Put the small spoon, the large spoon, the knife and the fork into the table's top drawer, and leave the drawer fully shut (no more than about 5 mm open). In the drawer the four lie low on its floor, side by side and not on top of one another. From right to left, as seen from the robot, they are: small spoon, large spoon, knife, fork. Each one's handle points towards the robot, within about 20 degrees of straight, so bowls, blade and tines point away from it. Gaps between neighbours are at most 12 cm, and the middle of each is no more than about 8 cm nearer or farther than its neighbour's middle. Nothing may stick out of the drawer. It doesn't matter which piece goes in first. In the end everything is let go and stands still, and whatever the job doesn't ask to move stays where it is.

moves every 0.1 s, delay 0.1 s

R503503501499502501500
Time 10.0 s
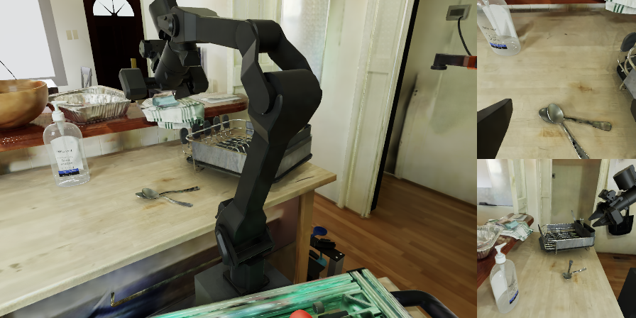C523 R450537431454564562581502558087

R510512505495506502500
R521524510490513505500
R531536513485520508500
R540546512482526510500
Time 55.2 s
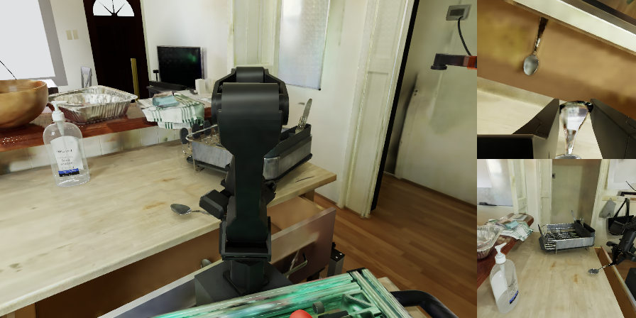C523 R494599400478597507454496412018

R517488499492484492490
R517488499492484493490
R518488498491484493490
R518488499492485492490
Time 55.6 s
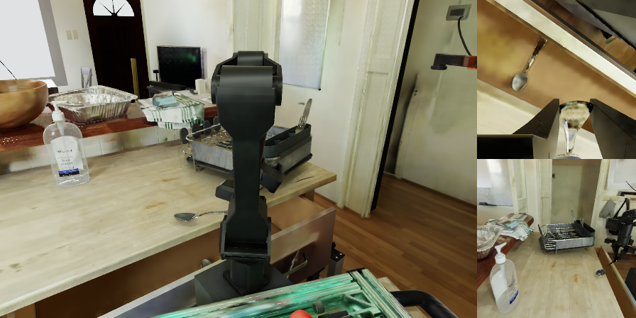C523 R501594400488599491473488404018

R517489499492484493490
R518489499491484493490
R518489499491484493490
R518488499492484492490
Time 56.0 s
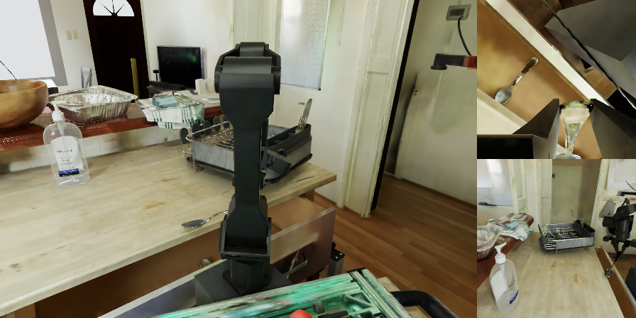C523 R507591399499598480490480402018

R517488499492484493490
R517488500492485493490
R518489500492485493490
R518489500492484492490
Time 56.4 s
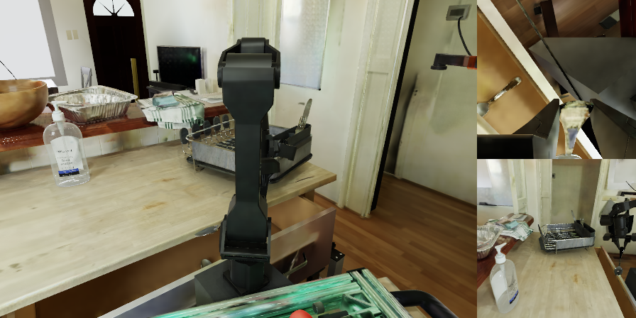C523 R516585399516594470511468406018

R518489499491484493490
R518489499492484493490
R510493500495490496490
R503498500498496498490
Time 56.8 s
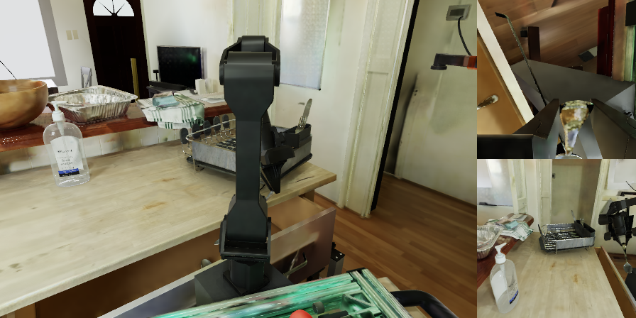C523 R521582399529589466524458412018

hold
hold
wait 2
R499501501501501500490
R498504502502503499490
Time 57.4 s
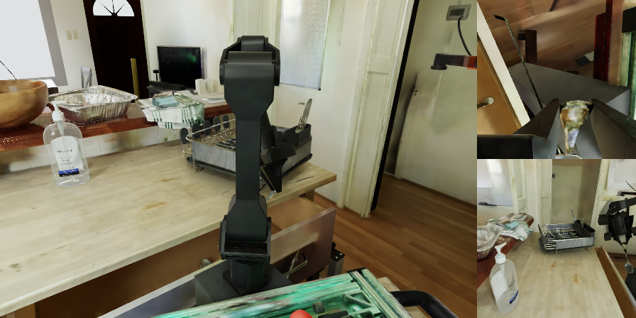C523 R521582399529589466524458412018

R495508503504505499490
R493513505505508499490
R490517506507510498490
R488520508508512498490
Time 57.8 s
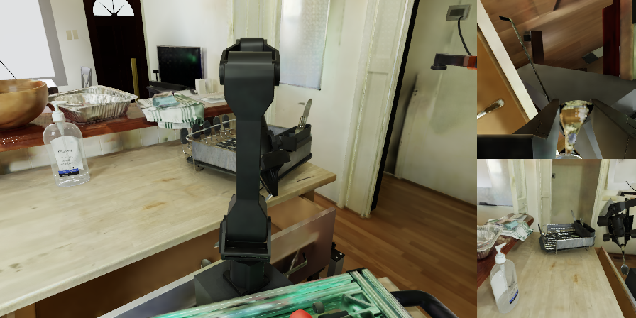C523 R518587401528591469513464408018

R486524507509514498490
R484526507510516498490
R482527506510518498490
R481527506511519499490
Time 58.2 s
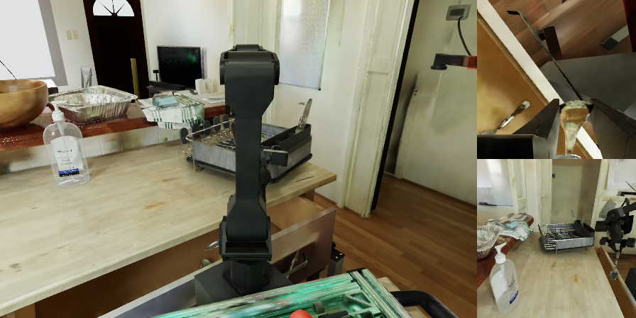C523 R512597403525594475492477403018

R481527504511520500490
R480528503511521500490
R480527502510521501490
R480526500509520501490
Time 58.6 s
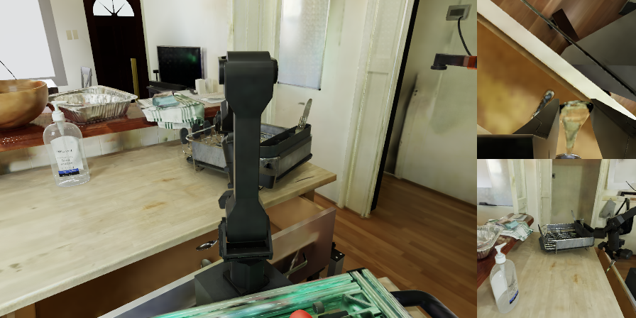C523 R503609404518597484461492408018

R480525498509520502490
R481524496508520502490
R482521495507519503490
R484519495506518503490
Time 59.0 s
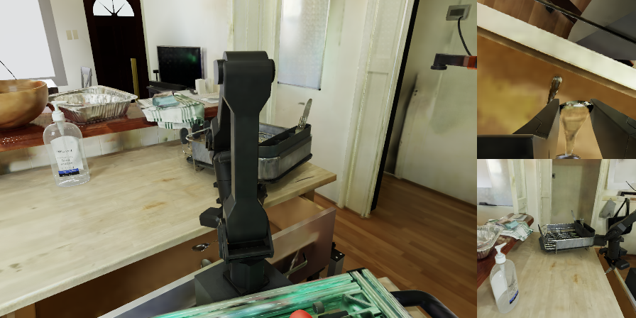C523 R497618403513599489441499419018

R486517494505516503490
R488514494504515503490
R489512495503512503490
R491509496503510503490
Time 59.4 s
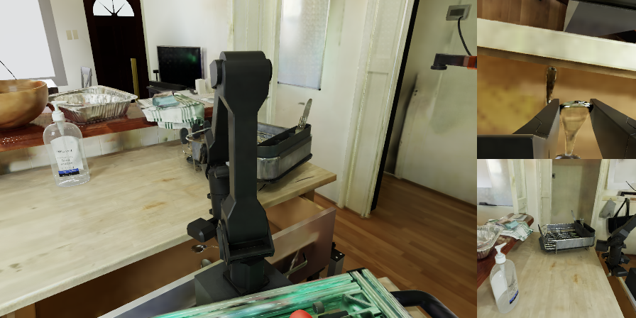C523 R491624400508599493425501434018

R494506496502507502490
R496503498501504501490
R498501500
hold
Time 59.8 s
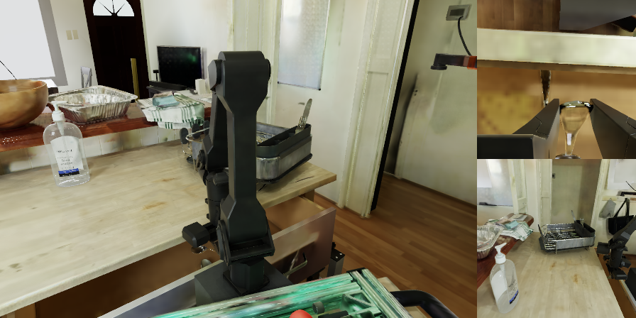C523 R490625399506600494421501438018

hold
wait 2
R496505498499501500490
R494510496
R493512494498502499490
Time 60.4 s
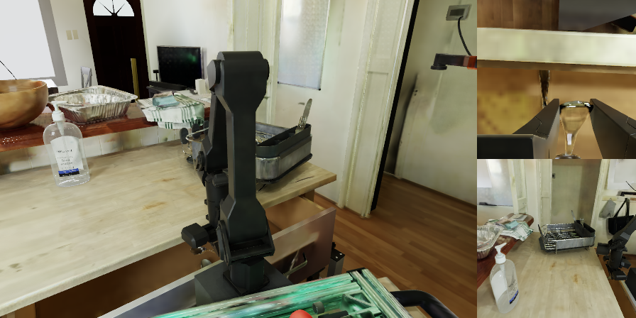C523 R489627399506600493421501439018

R493512494
R493512494498502499490
R493512495
R495510495498501499490
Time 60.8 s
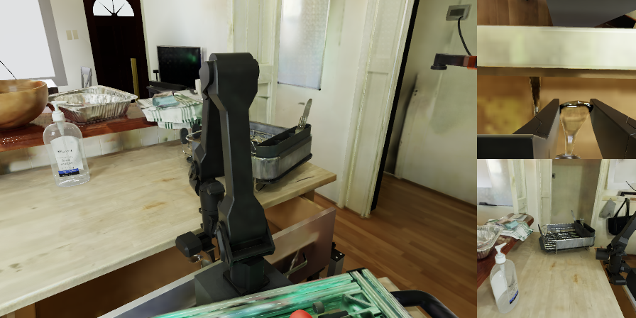C523 R486632396508599490420500441018

R495511495
R495512497499501499490
R495513497
R494513498499501499490
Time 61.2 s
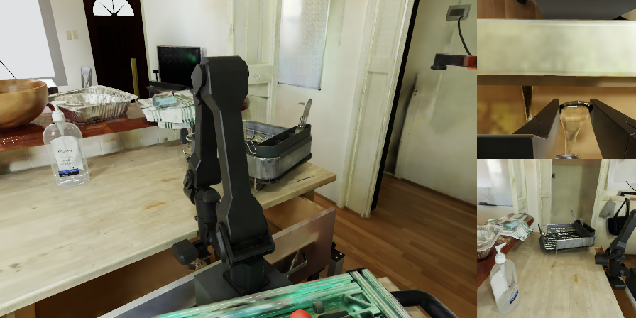C523 R484637395509599489419501441018

R495514497
R495514497498501499490
R495511497
R497507500
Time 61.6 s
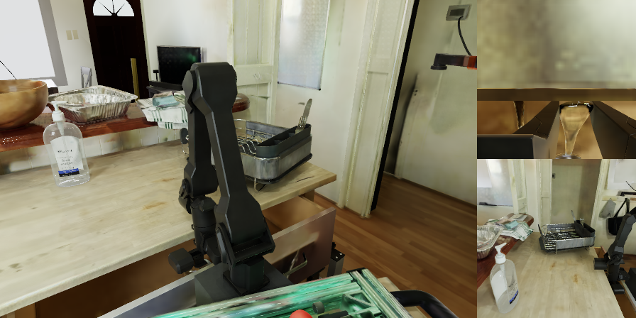C523 R482642394510599487418500442018

R499506500
R500503501500501500519
R501502500500501500519
R500500501501500500518
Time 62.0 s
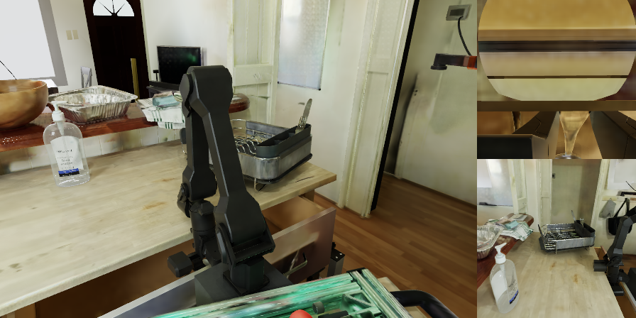C523 R482643394510599487418500443037

hold
hold
hold
hold
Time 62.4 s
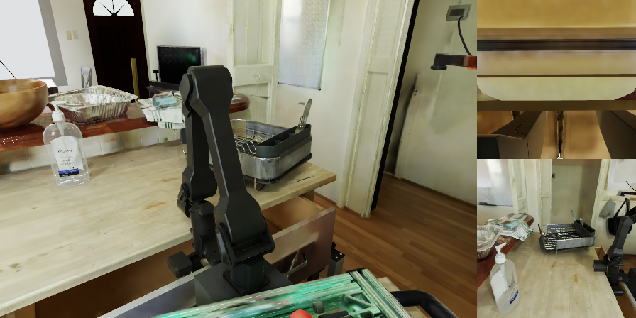C523 R482643394509599487418500442036

R500484500
R500468499
R501461499
R500461500
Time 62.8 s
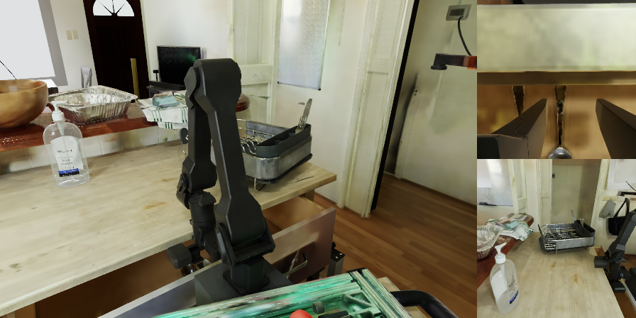C523 R482633394509599487418500443036

R499461502
R499461502
R505458511501496503509
R511455519503492505509
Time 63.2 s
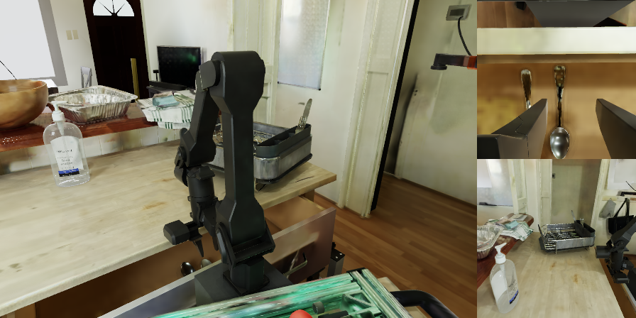C523 R483615397508599489420499440043

R514453523504489505500
R514453523504489505500
R514453523504490506500
R514454523504490506500
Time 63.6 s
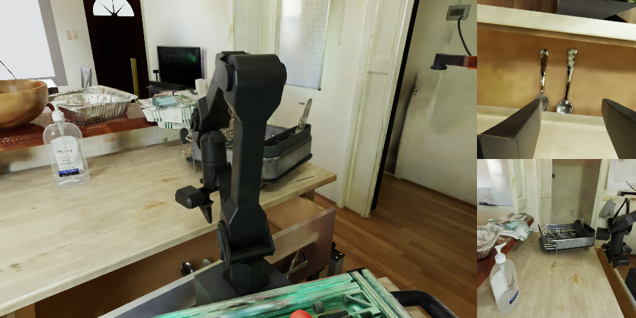C523 R489596406501600494429497429044

R513454523504489505500
R514453522504489505500
R513453522504489505500
R513453523505490506500
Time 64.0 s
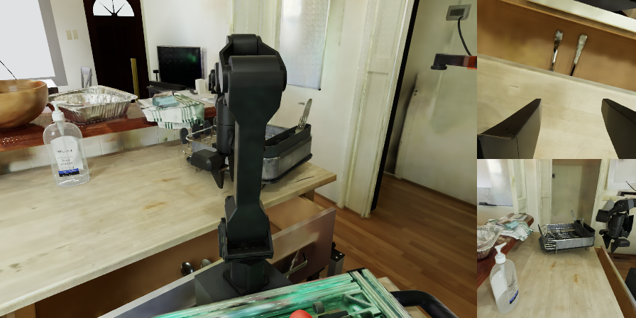C523 R493580414495600499439496421044

R507473513504478503500
R502492504503467501500
R500501500502461499500
R501500500503461499500
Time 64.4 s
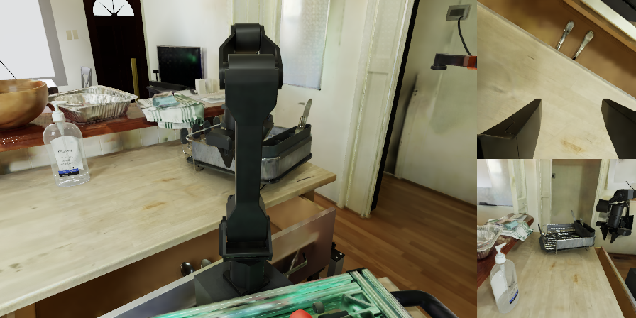C523 R495573418491600501474498403044

R500500500504461499500
R500500500504461499500
R500500500502477499500
R500500500501492500500
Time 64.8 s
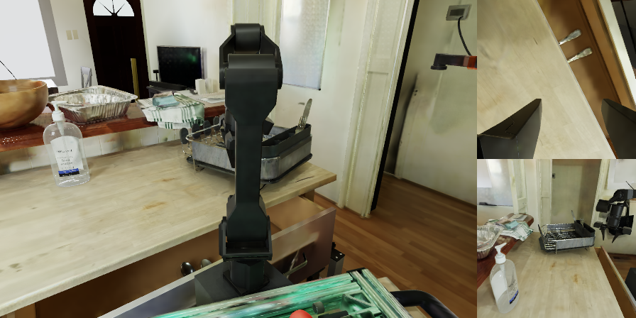C523 R495573417491600501522503403044

hold
hold
hold
hold
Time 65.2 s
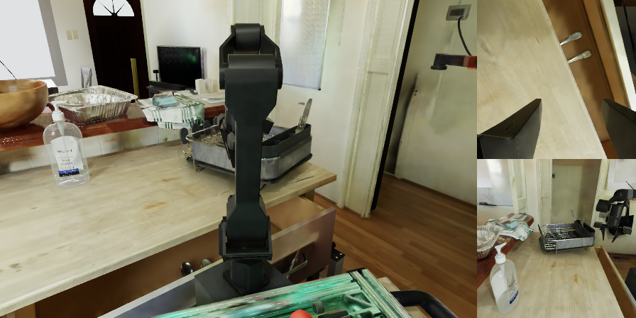C523 R495573418491600501522503402044

R502499504501499499500
R507497516503497498500
R513493534507493495500
R521490549510490492500
R529488561512487489500
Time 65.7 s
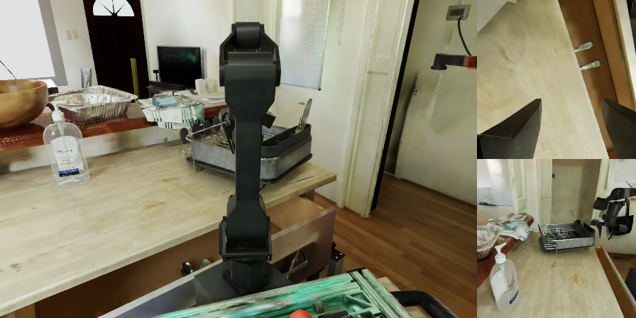C523 R501570433498599511533511406044

R537487568512486487500
R544486573512485484500
R550487572511486482500
R554488569511487480500
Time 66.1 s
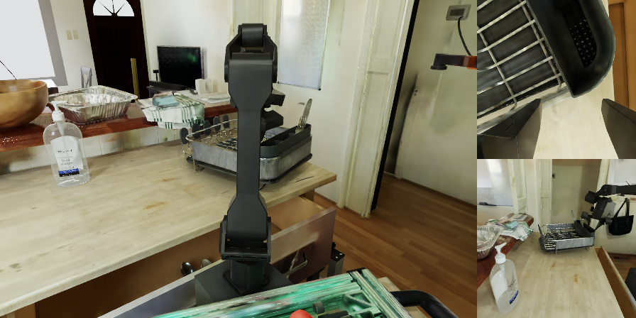C523 R516566458513596526552516416044

R556490563509488479500
R554491556506490480500
R550493545504492482500
R543495534503494484500
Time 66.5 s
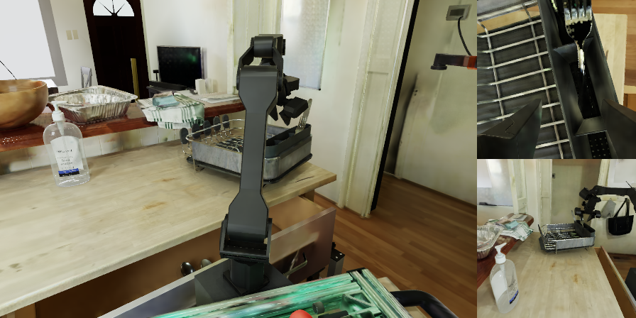C523 R538563481532587538567508426044

R534497524501495488500
R521499514500498493500
R508499506500499497500
hold
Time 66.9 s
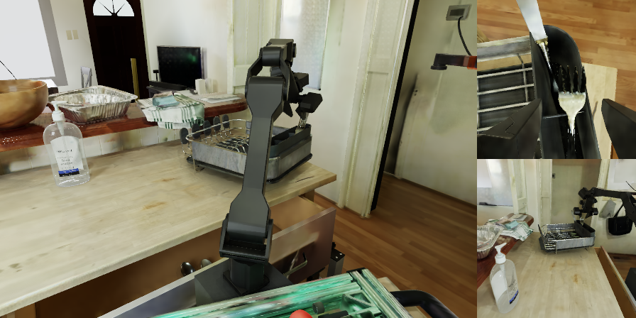C523 R548563488540582541571501429044

hold
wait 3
R503505502
R506510504500499499500
R508513505500498498500
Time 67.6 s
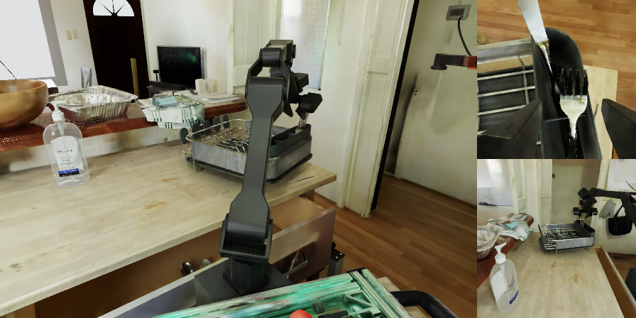C523 R549565489541581542571500430044

R508513505
R508512505500498499500
R508511505
R508511505500498499500
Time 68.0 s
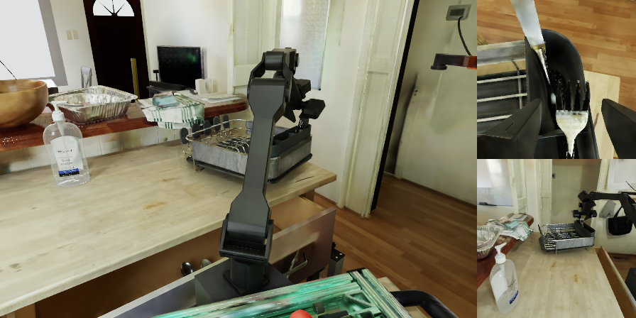C523 R552569491541581543573499432044

R505508503
R503505502
R502502501500501500460
R501501500500501500460
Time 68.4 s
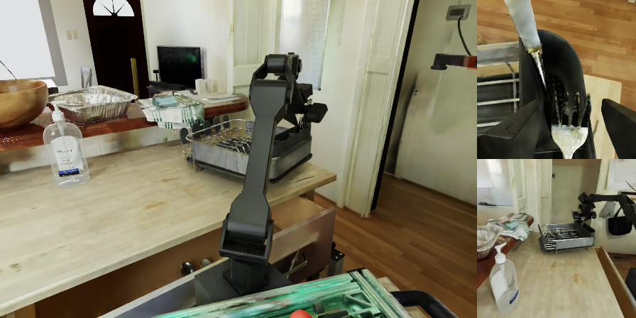C523 R553572492541580543574499433026

R500500500500500500472
R501500499500500500480
R501501499500500500480
R500500500500500500480
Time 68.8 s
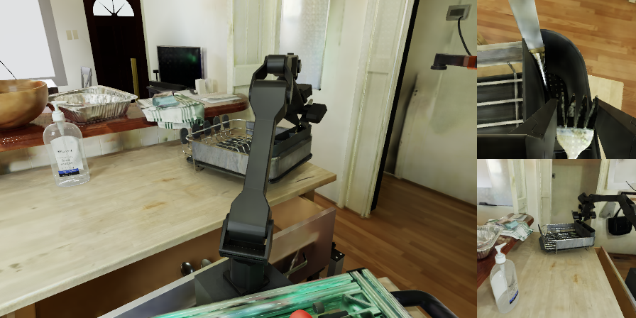C523 R553572492541580543574499433022

R501482498503500499490
R502461497507500497490
R501450495510500496490
R499451494510500496490
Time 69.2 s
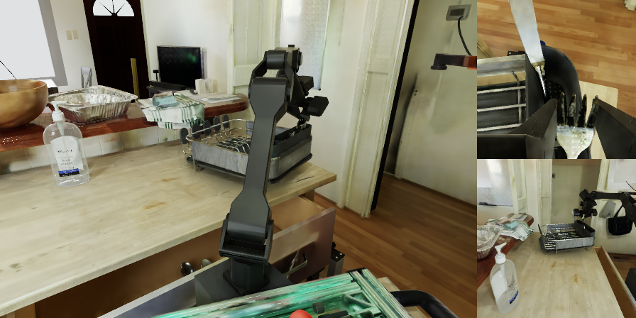C523 R554557491544574550574502432022

R498453492510500497490
R499453491510500497490
R498453491510500497490
R497453491510500496490
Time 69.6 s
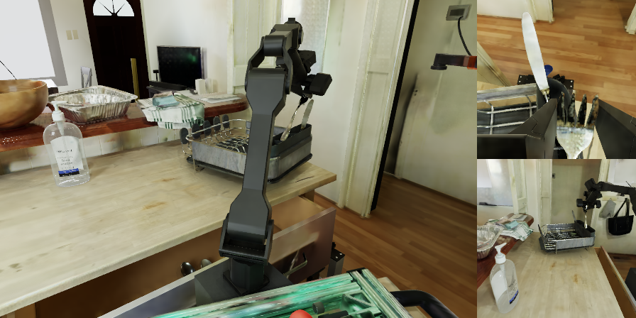C523 R553539488547565560574508433022

R486460485508500504490
R475468480507501512490
R481483487504500510490
R494494496502500503490
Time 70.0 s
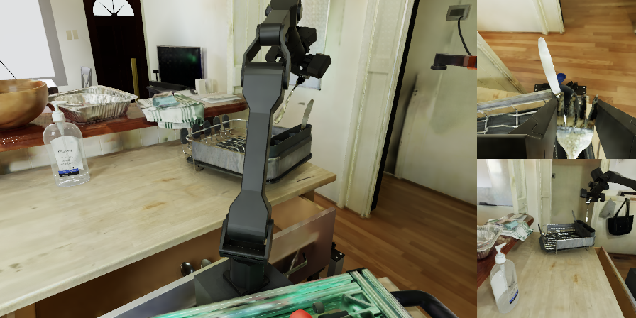C523 R546528482541565564572521434022

hold
hold
hold
hold
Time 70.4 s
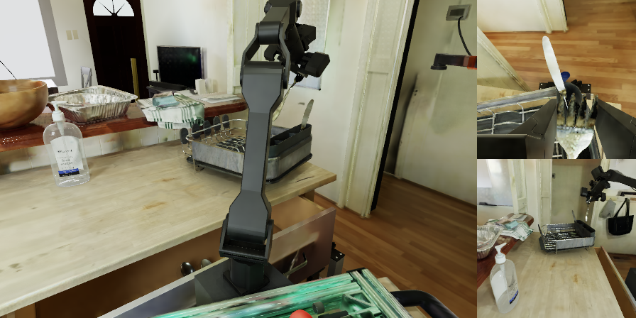C523 R547528482541564564572520434022

R494503502499499500490
R479514507496494501490
R456527512493488502490
R434542515488482503490
R415552512485477503490
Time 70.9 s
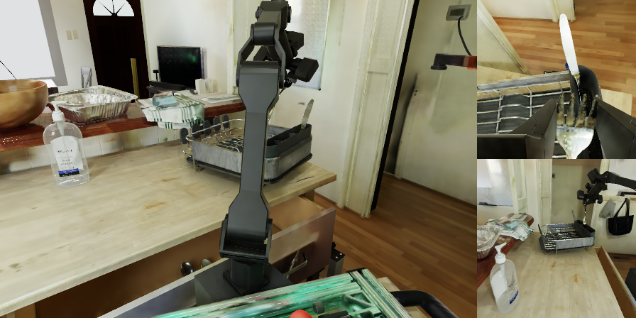C523 R526540486528573562583515446022

R399559503482473502490
R388566489480470501490
R383570473479468500490
R384571455478467499490
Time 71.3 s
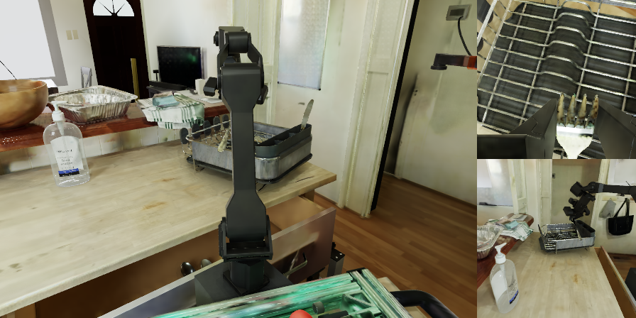C523 R481566479504589546598506482022

R391569440477467498490
R402565426478467496490
R418561417479468495490
R435553413480471494490
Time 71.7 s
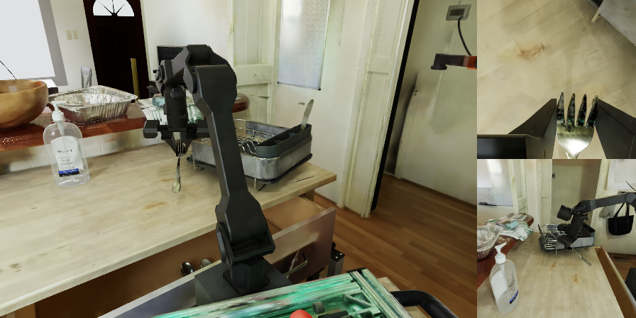C523 R444592448495598517596501526022

R451545416482474493490
R467537423485477493490
R480529435488481494490
R489521451491486495490
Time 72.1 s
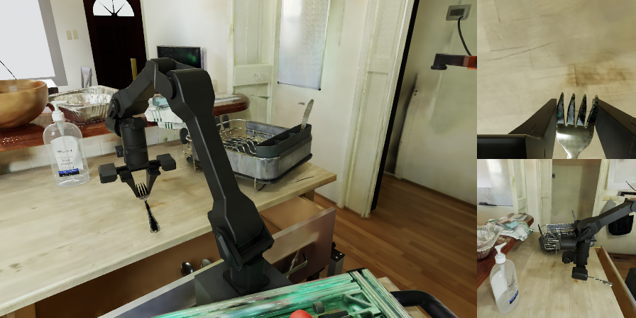C523 R432605419502600497584500554022

R494512471495492497490
R498504490498497499490
hold
hold
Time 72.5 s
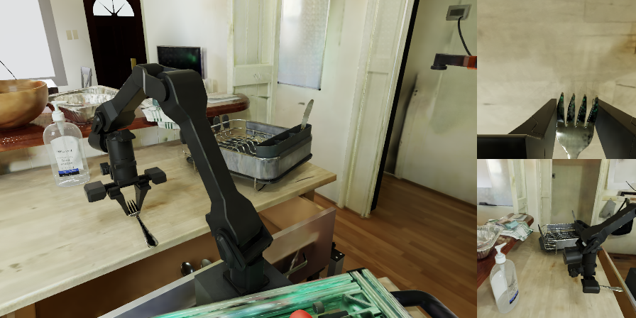C523 R432607414504600494582500557022

hold
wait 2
R499506500
R499512499
R499511500
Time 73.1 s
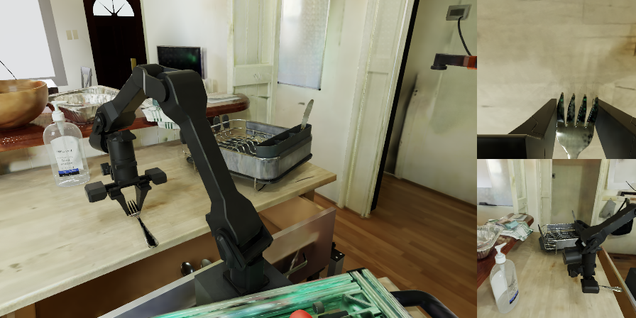C523 R431609414504600494582500557022

R500507500
R500504500
R501503500500500500524
R501502500500500500524
